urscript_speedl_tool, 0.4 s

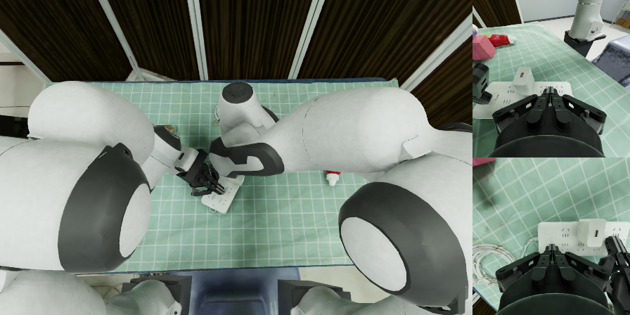R 14 789 348, 0 100 0, -43 0 -90, 1. L -37 797 219, 69 64 -34, -43 -1 -90, 1. Camera 852, 2 92 38, 100 -2 0

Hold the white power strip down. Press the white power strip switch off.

speedl(in_tool([0.001, 0.001, 0.021, 0.00, 0.00, 0.00]), a=5) # right
rq_move(254) # right
speedl(in_tool([-0.009, 0.000, 0.009, 0.00, 0.00, 0.00]), a=5) # left
rq_move(255) # left
